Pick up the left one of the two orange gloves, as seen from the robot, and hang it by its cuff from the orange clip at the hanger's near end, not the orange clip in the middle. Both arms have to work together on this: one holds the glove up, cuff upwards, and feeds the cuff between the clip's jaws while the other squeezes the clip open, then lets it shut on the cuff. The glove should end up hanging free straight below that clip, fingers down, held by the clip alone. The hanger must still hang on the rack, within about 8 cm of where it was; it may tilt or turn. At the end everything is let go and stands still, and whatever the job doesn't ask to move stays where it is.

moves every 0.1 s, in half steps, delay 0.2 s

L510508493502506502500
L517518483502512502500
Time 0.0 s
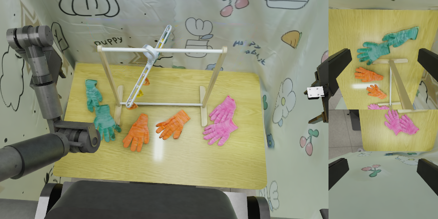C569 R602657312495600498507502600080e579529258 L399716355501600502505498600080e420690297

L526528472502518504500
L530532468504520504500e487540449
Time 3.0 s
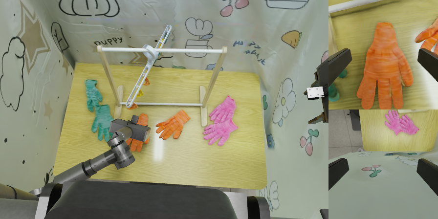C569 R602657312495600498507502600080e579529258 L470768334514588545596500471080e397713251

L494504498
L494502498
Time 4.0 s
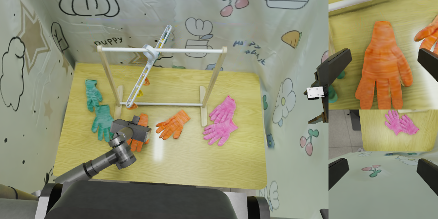C569 R602657312495600498507502600080e579529258 L471769333514588545596500471080e398713250

L503526524e516500501
L504532528500498498494e520498505
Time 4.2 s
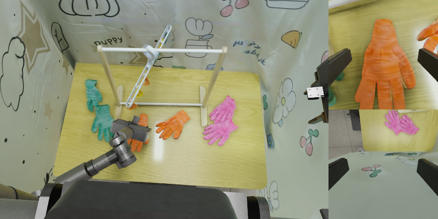C569 R602657312495600498507502600080e579529258 L470771334514588545595500470080e399713250

L508538530498498498494
L504536530
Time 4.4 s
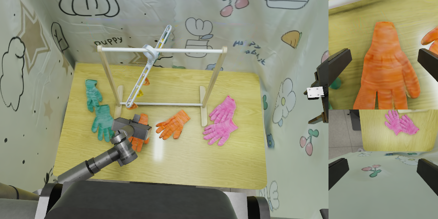C569 R602657312495600498507502600080e579529258 L471775337514588545595500470078e400713251

L504530528
L503526520
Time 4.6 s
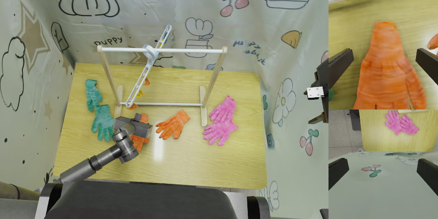C569 R602657312495600498507502600080e579529258 L472779340514589544596500470075e401713253

L503522516
L503516510500498500495
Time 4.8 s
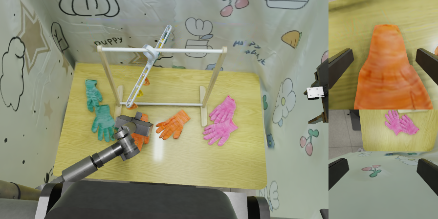C569 R602657312495600498507502600080e579529258 L472782343514589544596500470075e402712255

L500510506500498500495
L500508502e493498510
